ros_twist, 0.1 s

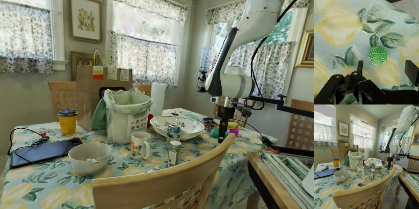R 220 -346 71, 0 1 -100, 26 97 1, 67. Camera 424 453 384, 15 -97 -21, -98 -17 7

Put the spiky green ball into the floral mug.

twist: {linear: {x: 0.000, y: 0.000, z: 0.000}, angular: {x: 0.00, y: 0.00, z: 0.00}}
gripper: {position: 0.068}
